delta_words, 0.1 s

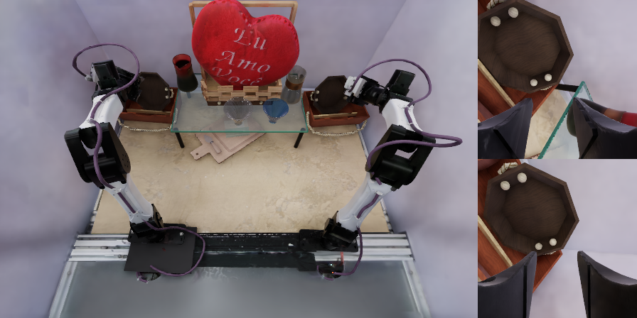R 461 646 676, -43 41 80, 31 -77 56, 46. L -395 641 691, -15 49 86, 41 -75 51, 47. Camera 857, 1 88 48, 100 -1 0

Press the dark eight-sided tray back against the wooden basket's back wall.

R open 1 L right 1 down 3 tipnear 1 close 1
